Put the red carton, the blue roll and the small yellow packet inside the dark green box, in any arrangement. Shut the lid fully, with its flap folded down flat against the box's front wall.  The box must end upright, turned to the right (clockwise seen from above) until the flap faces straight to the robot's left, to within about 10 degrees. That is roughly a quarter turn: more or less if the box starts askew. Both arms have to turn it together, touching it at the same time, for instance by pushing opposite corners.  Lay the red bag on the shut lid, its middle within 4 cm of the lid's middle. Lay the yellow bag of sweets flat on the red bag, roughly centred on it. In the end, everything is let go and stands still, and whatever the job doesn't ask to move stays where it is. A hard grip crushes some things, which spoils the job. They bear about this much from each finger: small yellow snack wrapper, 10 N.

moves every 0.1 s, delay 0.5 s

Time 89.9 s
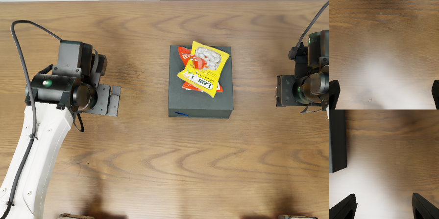C571 R571679318500595532600501497054 L455682317504594533599501486090

hold
hold
hold
hold
hold
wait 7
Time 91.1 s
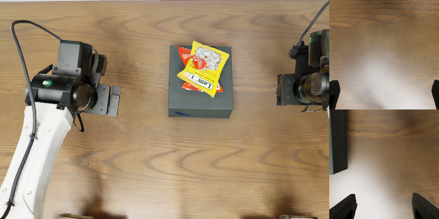C571 R571678318500594533600501497054 L455682317504594533599501486090

done
